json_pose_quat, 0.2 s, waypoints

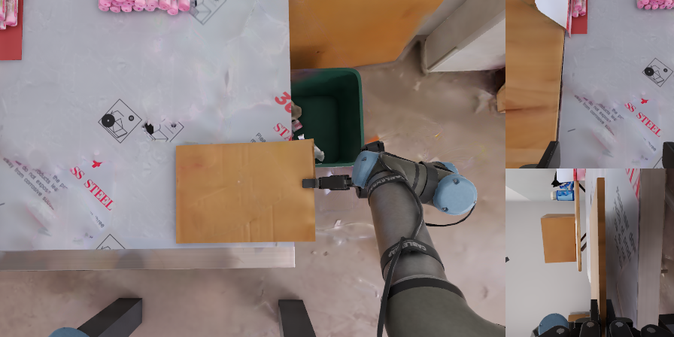R 467 -309 506, -2 99 -10, 0 -10 -100, 6. L 377 377 875, 47 1 -88, 2 -100 0, 88. Camera 448 -206 1320, 7 3 -100, 0 -100 -3
{"right": {"position": [0.467, -0.309, 0.506], "rotation": [0.671, -0.741, -0.005, 0.008], "gripper": 0.006}, "left": {"position": [0.377, 0.377, 0.875], "rotation": [0.002, -0.970, -0.011, -0.243], "gripper": 0.088}}

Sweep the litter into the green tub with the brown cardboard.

{"right": {"position": [0.465, -0.305, 0.475], "rotation": [0.702, -0.712, -0.004, 0.008], "gripper": 0.000}}
